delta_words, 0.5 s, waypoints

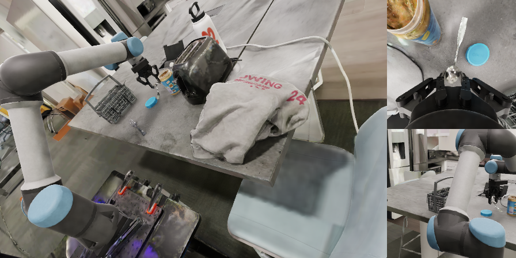R -518 441 1018, -2 100 -1, -92 -2 -40, 37. Camera 501, -36 60 71, 86 52 0

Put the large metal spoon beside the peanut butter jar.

R right 22 down 22 near 7 tipnear 3 cw 2 tipright 3 close 37
